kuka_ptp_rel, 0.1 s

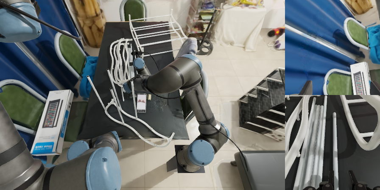R joints -50 -138 -90 -4 68 26, 773 32 39, 70 7 -71, 10 -100 0, 24. L joints -69 -66 -68 -89 109 39, 349 386 742, 54 53 -65, 1 -78 -62, 88. Camera -117 -17 972, 52 0 -86, 0 -100 0

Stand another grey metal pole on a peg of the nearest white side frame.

R: PTP_REL {A1 0.27, A2 -0.56, A3 0.28, A4 0.25, A5 -0.16, A6 0.22}
R: GRIP(24.5)
